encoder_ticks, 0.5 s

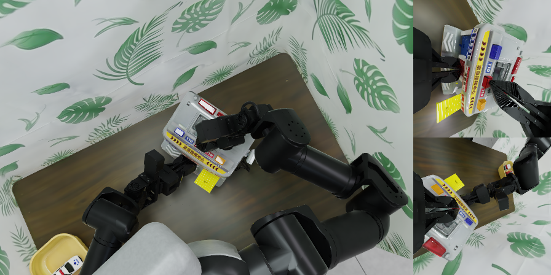R joints 17 -50 -3 -143 2 49 70, 300 -192 161, 14 56 -82, 97 -24 0, 0. L joints -10 18 -48 -109 24 52 -18, 282 -168 46, 11 -81 -58, -87 -36 34, 0. Camera 178 -153 1283, 11 -6 -99, -48 -87 0
2246,1476,2009,425,2075,2610,2847,0,1937,2247,1505,805,2323,2637,1844,0

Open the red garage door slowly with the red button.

2245,1476,2005,420,2075,2621,2852,0,1951,2283,1513,764,2339,2645,1848,0
